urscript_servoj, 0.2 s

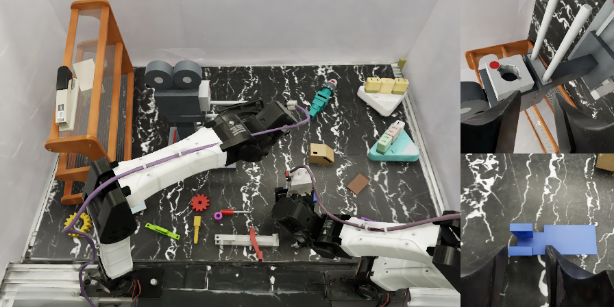R joints 63 68 21 2 45 35, 210 -124 49, 86 12 -50, 15 -99 0, 41. L joints -58 105 100 -49 -55 31, 340 39 255, 87 16 -47, -43 -24 -87, 34. Camera -172 -4 921, 52 4 -85, 2 -100 -4
servoj([1.1013, 1.1816, 0.3623, 0.0315, 0.7819, 0.6160]) # right
rq_move(135) # right
servoj([-1.0070, 1.8319, 1.7411, -0.8621, -0.9602, 0.5459]) # left
rq_move(156) # left

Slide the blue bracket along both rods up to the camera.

servoj([1.0698, 1.2151, 0.3581, 0.1094, 0.7271, 0.5626]) # right
rq_move(133) # right
rq_move(155) # left
